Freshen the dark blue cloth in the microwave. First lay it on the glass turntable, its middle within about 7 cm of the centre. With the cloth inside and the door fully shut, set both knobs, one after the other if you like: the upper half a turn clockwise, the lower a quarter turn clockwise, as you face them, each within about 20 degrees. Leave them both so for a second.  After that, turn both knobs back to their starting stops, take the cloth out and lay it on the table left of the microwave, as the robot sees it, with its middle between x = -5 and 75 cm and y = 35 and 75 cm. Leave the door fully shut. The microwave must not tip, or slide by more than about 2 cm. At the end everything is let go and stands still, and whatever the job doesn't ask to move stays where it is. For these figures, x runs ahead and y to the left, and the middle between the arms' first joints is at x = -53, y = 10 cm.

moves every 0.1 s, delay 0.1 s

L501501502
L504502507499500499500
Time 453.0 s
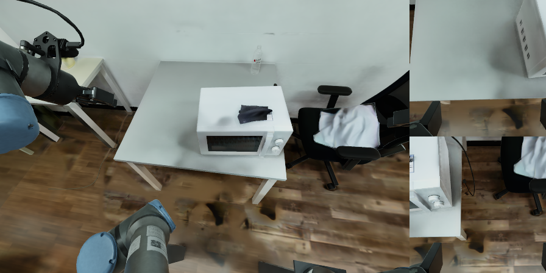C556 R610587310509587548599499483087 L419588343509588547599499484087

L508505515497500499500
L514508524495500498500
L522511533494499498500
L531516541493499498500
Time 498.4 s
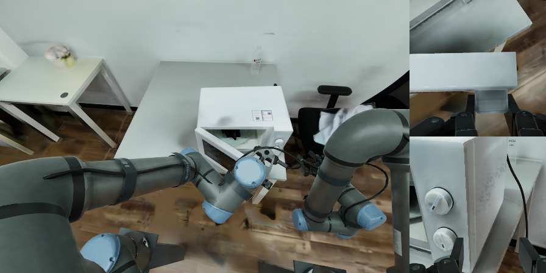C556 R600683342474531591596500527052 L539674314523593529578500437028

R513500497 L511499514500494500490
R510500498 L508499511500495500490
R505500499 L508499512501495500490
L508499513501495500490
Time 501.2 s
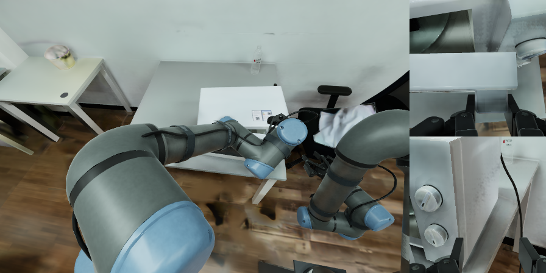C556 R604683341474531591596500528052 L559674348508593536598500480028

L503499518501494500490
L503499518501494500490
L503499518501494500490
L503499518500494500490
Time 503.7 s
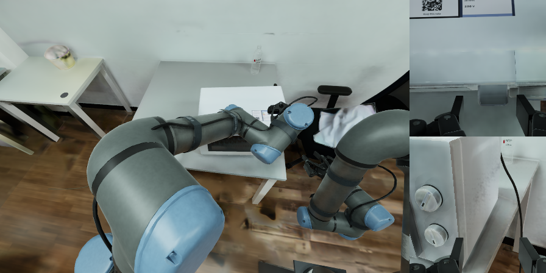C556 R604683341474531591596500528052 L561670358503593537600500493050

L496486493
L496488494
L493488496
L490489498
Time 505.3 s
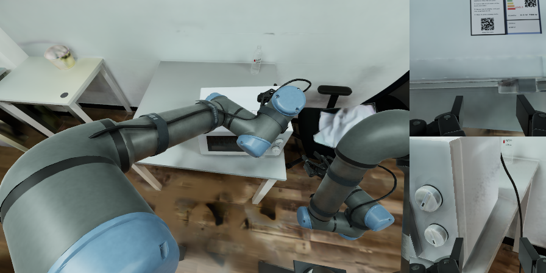C556 R604683341474531591596500528052 L548652357503593537600500493050

L489494501
L489494501
L488493501
L487491501
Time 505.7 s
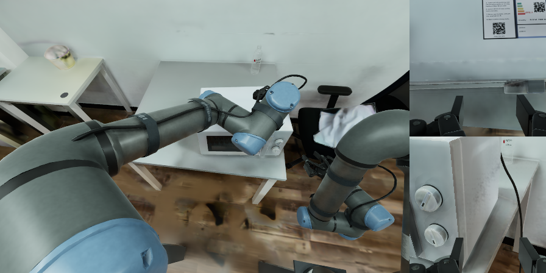C556 R604683341474531591596500528052 L544649357503593537600500493050

L487491501
L487492502
L486491502
L486491501
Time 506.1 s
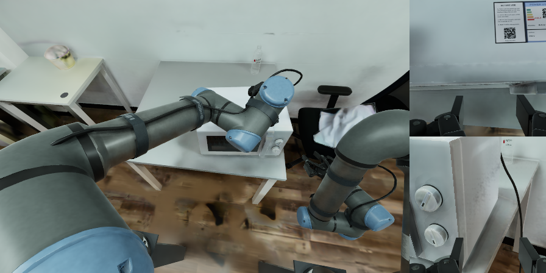C556 R604683341474531591596500528052 L539645358503593537600500493050

L489493501
L489494501
L488493501
L486491501
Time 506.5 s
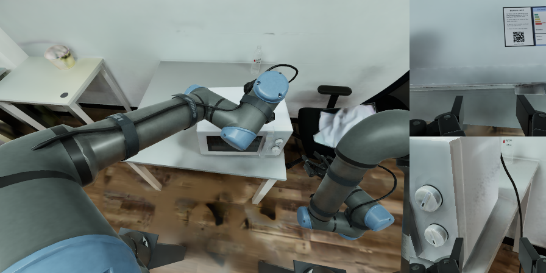C556 R604683341474531591596500528052 L535642358503593537600500493050

L486491501
L487492501
L487492501
L487492501
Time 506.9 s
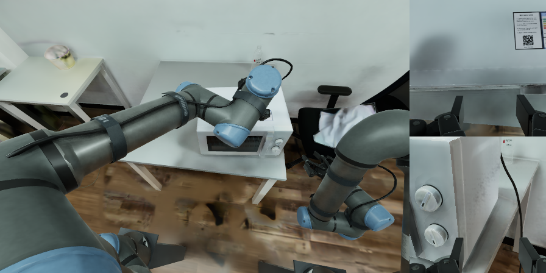C556 R604683341474531591596500528052 L530638359503593537600500493050

L489493501
L489493501
L488493501
L486492501
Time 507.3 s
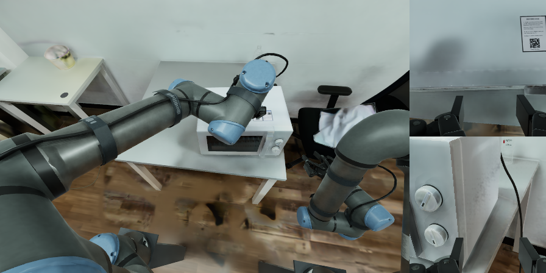C556 R604683341474531591596500528052 L527635359503593537600500493050

L486492501
L487492502
L487491502
L487492501
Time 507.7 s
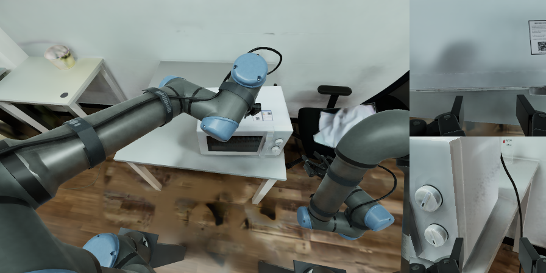C556 R604683341474531591596500528052 L522631360503593537600500493050

L489493501
L490495501
L491495501
L491494501
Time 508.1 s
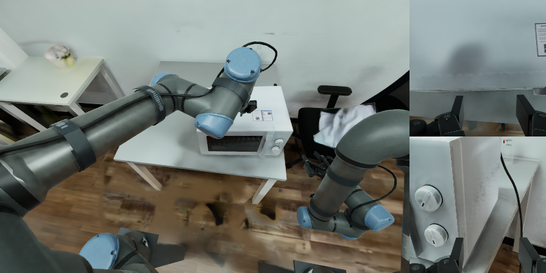C556 R604683341474531591596500528052 L518628361503593537600500493050

L492496500
L492496500
L493497500
L493497501
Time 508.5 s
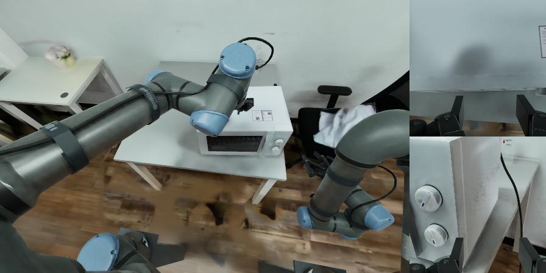C556 R604683341474531591596500528052 L515626361503593537600500493050

L494498501
L495498500
L496499500
L496499500
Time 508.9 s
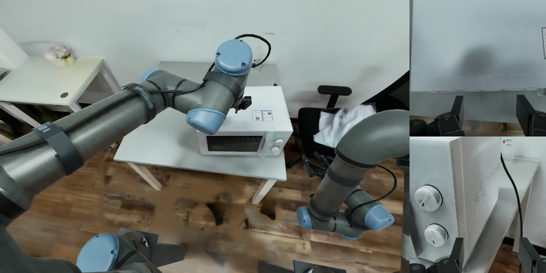C556 R604683341474531591596500528052 L514625361503593537600500493050

L495499500
L496499500
L496500500
L497500500
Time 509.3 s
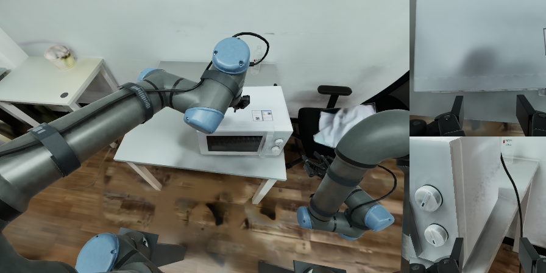C556 R604683341474531591596500528052 L512624361503593537600500493050

L497500500
L498500500
L497500500
L497500500
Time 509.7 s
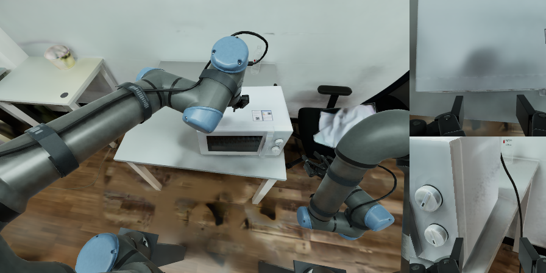C556 R604683341474531591596500528052 L511623362503593537600500493050

L497499500
L497500500
L497500500
L497500500
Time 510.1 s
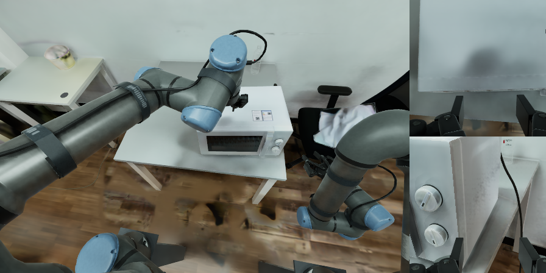C556 R604683341474531591596500528052 L511622362503593537600500493050

L498500500
L498501500
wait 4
R500501501501501498500
R498503504502500495500
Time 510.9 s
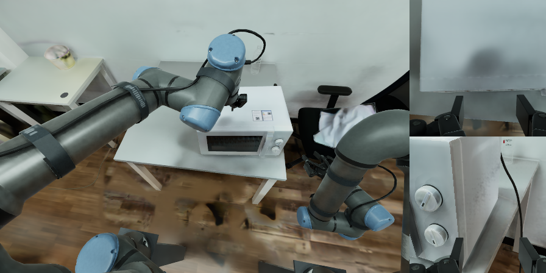C556 R604683342474531591596500527052 L510622362503593537600500493050

R494505508504499490500
R491507513506498485500
R488509517507498480500
R486511519509498476500
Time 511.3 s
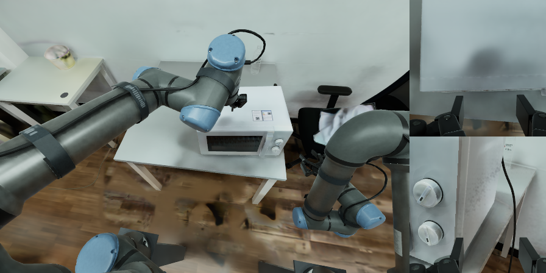C556 R602685345477529593595485528052 L510622362503593537600500493050

R483512520510498473500
R480512519511498471500
R478512517511499469500
R476512514511499468500
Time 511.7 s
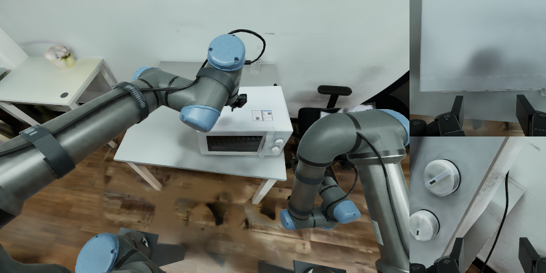C556 R596689352484524596583450526052 L510622362503593537600500493050

R476512510511500468500
R475511507511500469500
R476511502511501469500
R477512499510502470500
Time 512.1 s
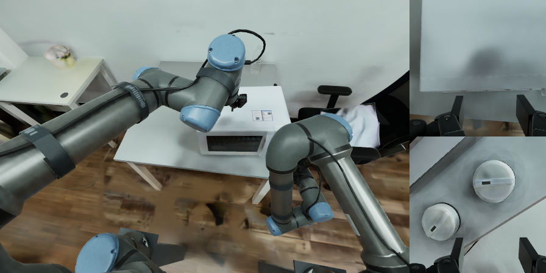C556 R587694355492515599556419517052 L510622362503593537600500493050

R480512495508503472500
R482512492507504475500
R485511490506504477500
R487511490505504479500
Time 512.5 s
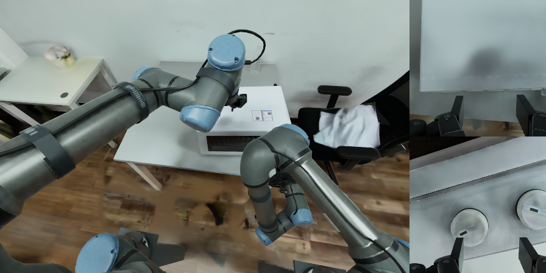C556 R580698353500506600525403506052 L510622362503593537600500493050

R491510490503503483500
R493509491502503486500
R495507492502502490500
R496504495502501494500
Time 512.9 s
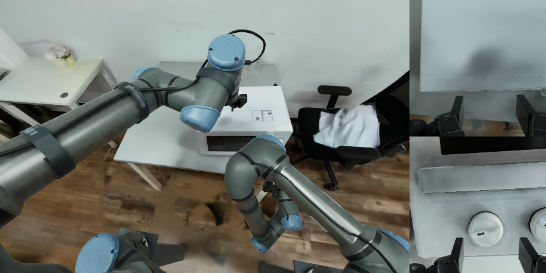C556 R577701350505501600504400501052 L510622362503593537600500493050

R499502498
hold
hold
hold
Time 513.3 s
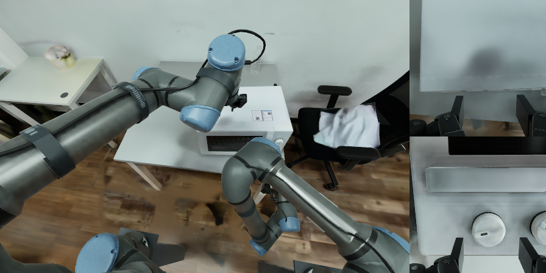C556 R576702349506500600500400500052 L510622362503593537600500493050

hold
R500500505
R500500509
R500499511
R500499510
R500499509
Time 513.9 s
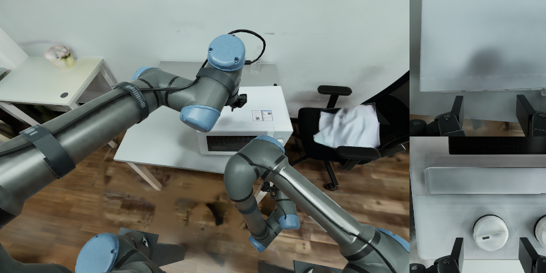C556 R576702352506500600500400500052 L510622362503593537600500493050

R501499508
R500498507
R500498507
R500498507
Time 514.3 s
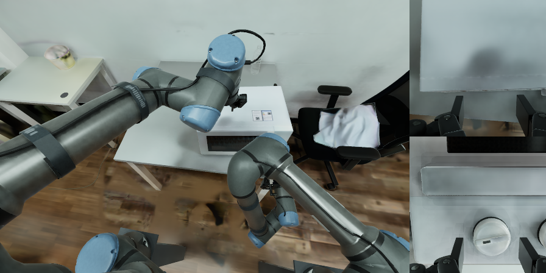C556 R577703355506500600500400500052 L510622362503593537600500493050

R500499506
R500499505
R500499505
R500498505
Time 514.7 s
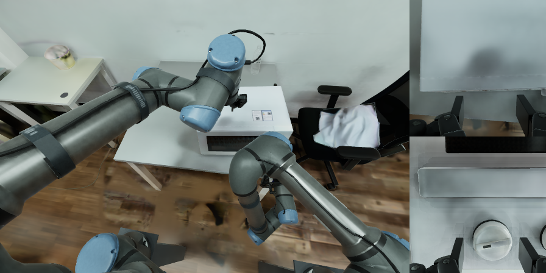C556 R577703356506500600500400500052 L510622362503593537600500493050

R500498504
R500498503
R500499503
R500499504
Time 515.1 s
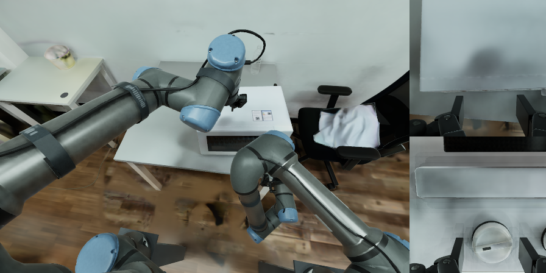C556 R577702358506500600500400500052 L510622362503593537600500493050

R500499504
R500498503
R500498503
R500498503
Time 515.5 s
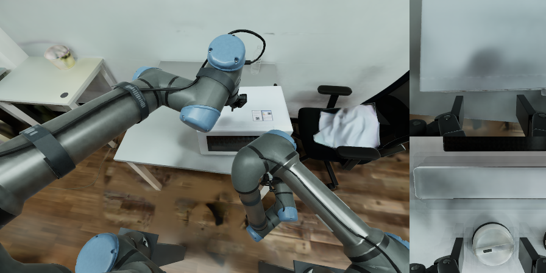C556 R577703359506500600500400500052 L510622362503593537600500493050

R500499504
R499499503
R500499504
R500498502
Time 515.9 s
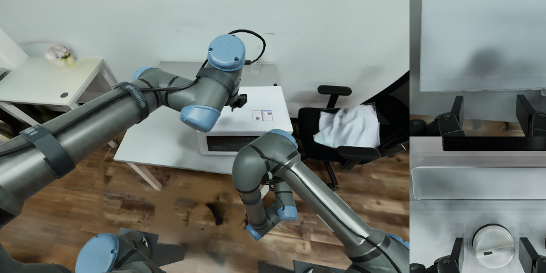C556 R577703360506500600500400500052 L510622362503593537600500493050

R500498502
R499498501
hold
hold
R500499500500500500486
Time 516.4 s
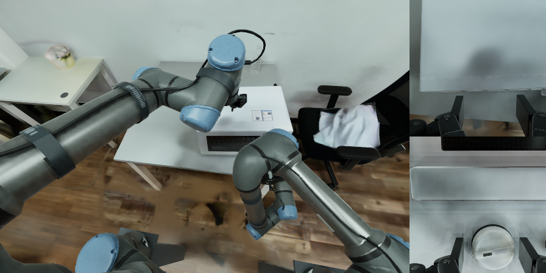C556 R577702360506500600500400500052 L510622362503593537600500493050

R500499500500500500486
R500499500500500500487
hold
hold
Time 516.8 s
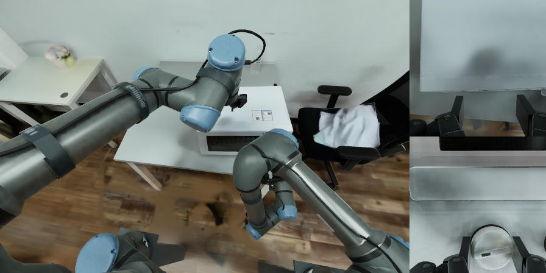C556 R577702360506500600500400500039 L510622362503593537600500493050

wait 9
R500500500501500523500
R500500500502500546500
R500500500503500563500
R500500500503500562500
R500500500503500562500
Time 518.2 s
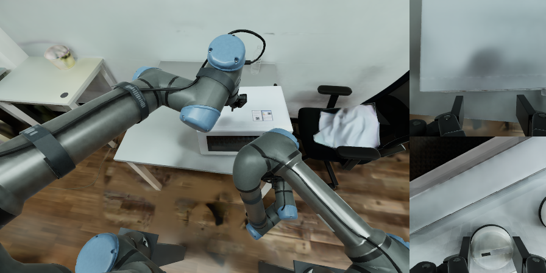C556 R577702360506500600553415497039 L510622362503593537600500493050

R500500500503500562500
R499500500504500562500
R499500500504500562500
R500500500502500540512
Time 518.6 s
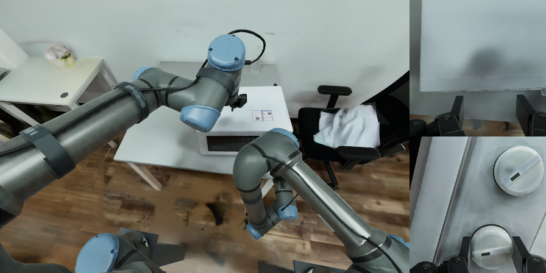C556 R577702360506500600598479494039 L510622362503593537600500493050

R500500500501500517512
R499500500500500500512
hold
hold
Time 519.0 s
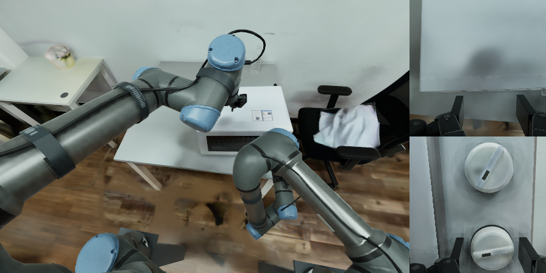C556 R577702360506500600600504494051 L510622362503593537600500493050

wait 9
R500482500500500499500
R500464500500500498500
R499450501500500497500
R499450501500500497500
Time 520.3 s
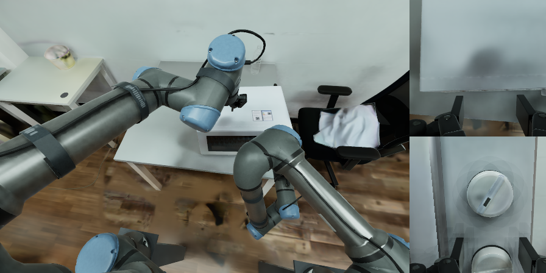C556 R577694360506500600600502494051 L510622362503593537600500493050

R499468501
R499486500
hold
hold
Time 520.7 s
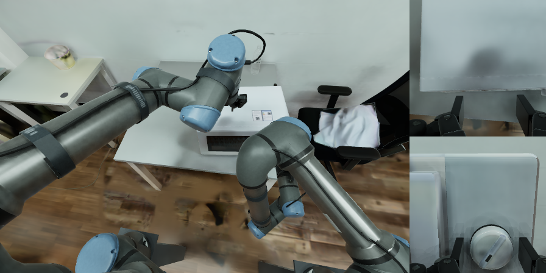C556 R577684360506500600600500494051 L510622362503593537600500493050

R500500500500500500487
R500500500500500500487
R500500500500500500488
hold
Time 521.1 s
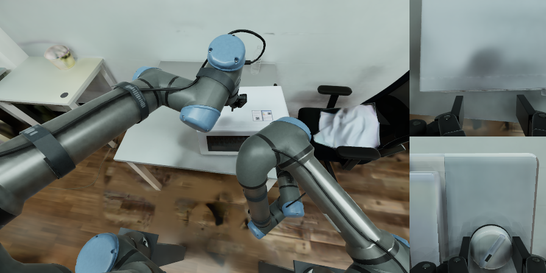C556 R577684360506500600600500494039 L510622362503593537600500493050

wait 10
R499500500501499523500
R499500500502499545500
R499500500503499562500
R499500500503500561500
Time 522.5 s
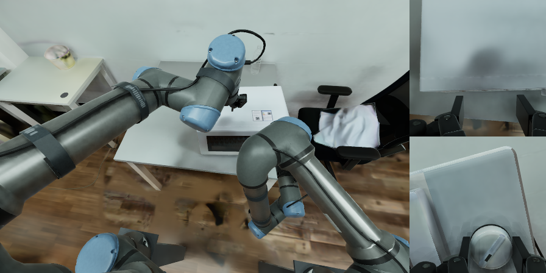C556 R577684360506500600594535495039 L510622362503593537600500493050

R499500500503500562500
R499500501504500562500
R499500501504500562500
R499500500504500561500
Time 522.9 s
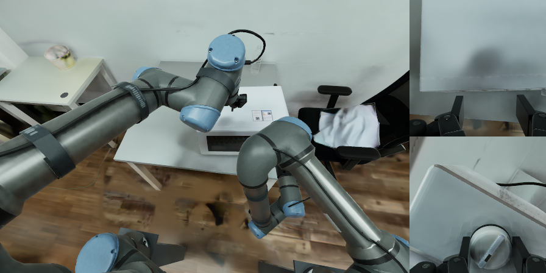C556 R577684360506500600541591498039 L510622362503593537600500493050

R499500500503500561500
R499499500503500561500
R499500500503499562500
R499500500504500562500
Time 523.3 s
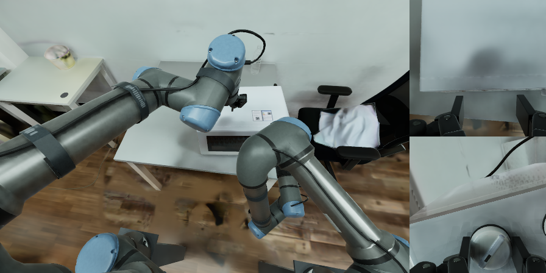C556 R577684360507500600464593502039 L510622362503593537600500493050

R499499500504500562500
R500499500504500562500
R499500500503499562500
R499500500504499562500
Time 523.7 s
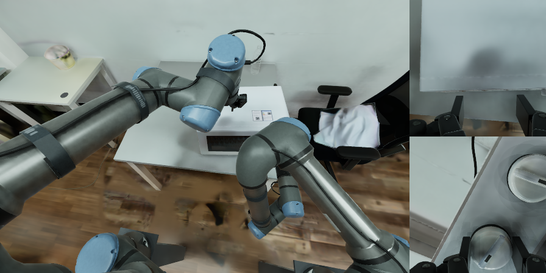C556 R577684360506500600408539506039 L510622362503593537600500493050

R499500500502500539512
R500500501501500515512
R500500501500500499512
hold
